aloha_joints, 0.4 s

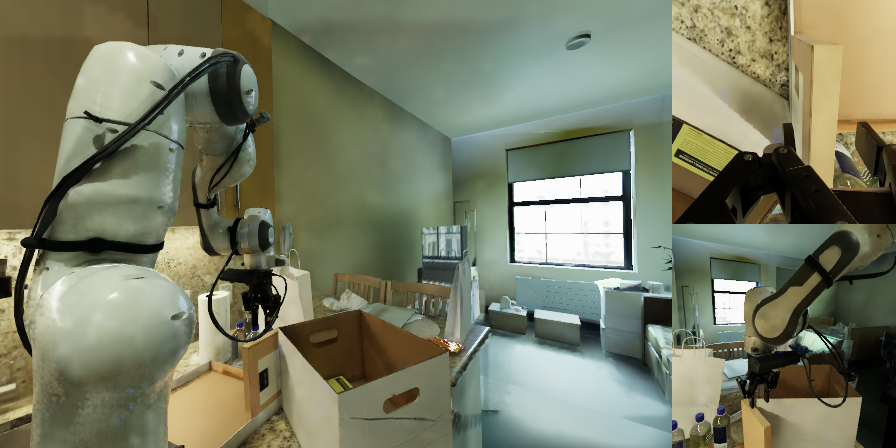R joints -1 7 36 -133 -7 140 32, 427 298 281, 0 0 -100, -14 99 0, 49. Camera -80 -375 574, 80 60 0, 60 -80 -2
[-0.019, 0.126, 0.630, -2.317, -0.119, 2.438, 0.563, 0.56]

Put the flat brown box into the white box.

[0.025, 0.235, 0.604, -2.273, -0.278, 2.453, 0.697, 0.56]
